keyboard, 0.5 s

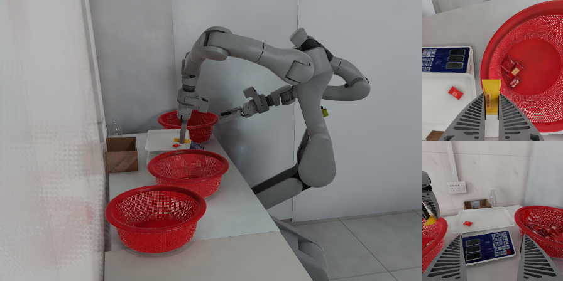R 53 646 2102, -92 38 10, 11 1 99, 119. L -132 681 1884, -15 98 9, 5 10 -99, 26. Camera 868, 0 34 94, 100 0 0

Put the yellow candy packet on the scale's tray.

L> a52 r1 w51 i2 j3 x4
